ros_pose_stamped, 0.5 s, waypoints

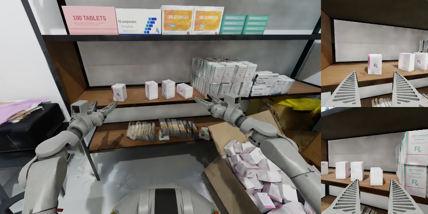R 551 -226 65, 91 42 3, 42 -91 0, 83. L 490 309 63, 99 -12 -1, -12 -99 2, 99. Base. Camera -124 25 387, 87 -1 -49, -1 -100 0
right_pose: {position: {x: 0.5512, y: -0.2265, z: 0.0653}, orientation: {x: -0.679, y: -0.150, z: -0.702, w: 0.153}}
right_gripper: {position: 0.0827}
left_pose: {position: {x: 0.4903, y: 0.3091, z: 0.0626}, orientation: {x: 0.708, y: -0.036, z: 0.703, w: 0.049}}
left_gripper: {position: 0.0992}
base: {forward: 0.0000, left: 0.0000, turn_left: 0.000}

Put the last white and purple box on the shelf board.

right_pose: {position: {x: 0.5511, y: -0.2292, z: 0.0652}, orientation: {x: -0.683, y: -0.144, z: -0.700, w: 0.152}}
right_gripper: {position: 0.0844}
left_pose: {position: {x: 0.4903, y: 0.3094, z: 0.0624}, orientation: {x: 0.708, y: -0.042, z: 0.703, w: 0.051}}
left_gripper: {position: 0.1007}
base: {forward: -0.0008, left: -0.0003, turn_left: 0.000}
